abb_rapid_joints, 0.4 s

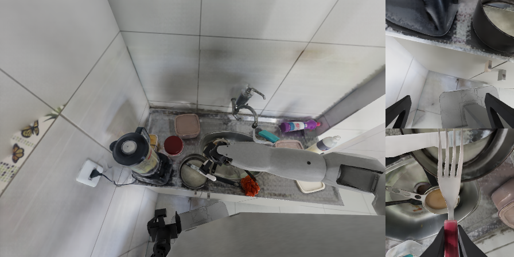R joints -22 -46 65 116 63 -28 79, 393 -122 312, 27 -7 -96, 78 60 17, 16. L joints -57 10 -9 -124 3 26 -6, 189 168 257, 64 -9 -76, -13 -99 1, 89. Torso joints -46. Base. Head -15 60. Camera 175 43 1035, 48 -12 -87, -26 -97 0
T_ROB_R: MoveAbsJ [-22.0,-45.5,64.6,115.8,62.8,-27.6,79.1], vmax, fine, tool0;
T_ROB_R: g_MoveTo 15.6;
T_ROB_L: MoveAbsJ [-57.1,9.7,-8.7,-123.8,3.2,25.6,-6.0], vmax, fine, tool0;
T_ROB_L: g_MoveTo 89.3;
Set_torso [-45.5];
Set_base [0.0,0.0,0.0];
Set_head [-15.1,60.5];

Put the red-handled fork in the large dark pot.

T_ROB_R: MoveAbsJ [-24.6,-38.7,67.6,111.4,67.7,-29.0,82.1], vmax, fine, tool0;
T_ROB_R: g_MoveTo 0.0;
Set_head [-15.1,60.6];
